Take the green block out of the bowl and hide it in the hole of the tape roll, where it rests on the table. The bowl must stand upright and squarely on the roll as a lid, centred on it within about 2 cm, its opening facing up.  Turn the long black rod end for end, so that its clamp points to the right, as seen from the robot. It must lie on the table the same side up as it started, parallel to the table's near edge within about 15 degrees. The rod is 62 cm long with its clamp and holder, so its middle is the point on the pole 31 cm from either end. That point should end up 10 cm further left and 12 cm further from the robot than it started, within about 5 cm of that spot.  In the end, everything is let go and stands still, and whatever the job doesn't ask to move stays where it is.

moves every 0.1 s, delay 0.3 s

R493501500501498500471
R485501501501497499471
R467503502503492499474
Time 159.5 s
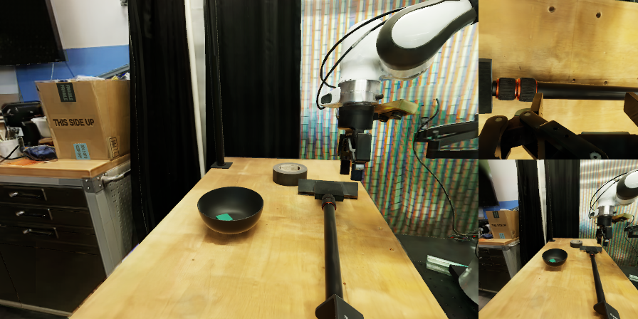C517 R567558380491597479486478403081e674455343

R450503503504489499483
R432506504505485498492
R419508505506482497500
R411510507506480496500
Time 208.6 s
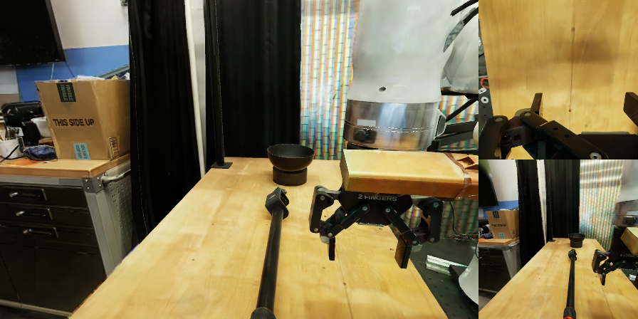C517 R545562317501600501402500521081e653448340

hold
R498501500
R498501500
R498501500
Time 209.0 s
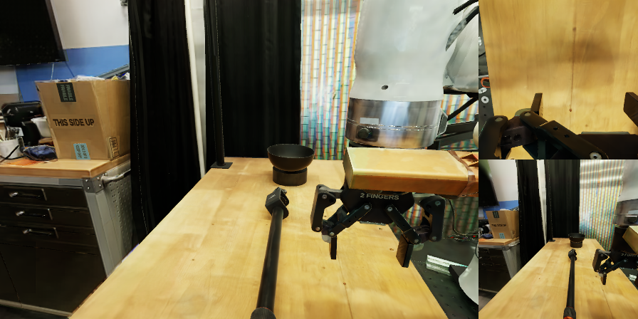C517 R545562317500600501402500521081e654449340

hold
hold
hold
hold
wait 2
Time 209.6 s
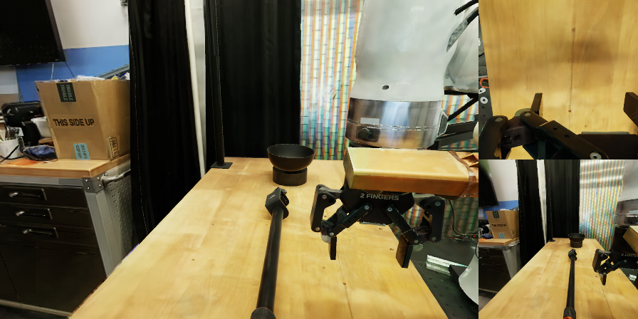C517 R545562317500600501402500520081e654449340

hold
hold
hold
hold
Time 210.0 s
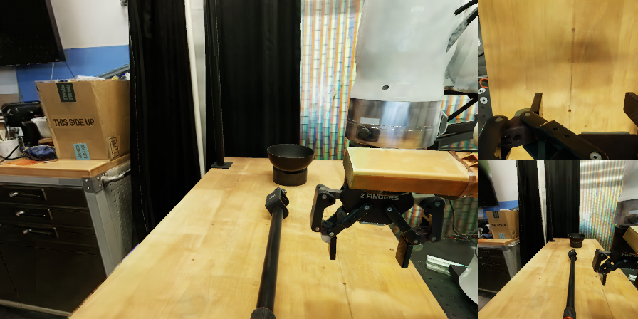C517 R545562317500600501402500520081e654449340

hold
hold
hold
hold
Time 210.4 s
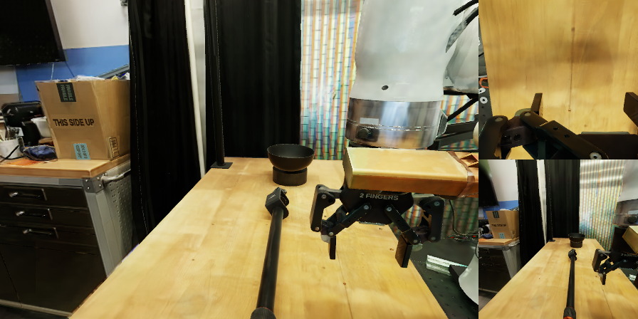C517 R545562317500600501402500521081e654449340

done
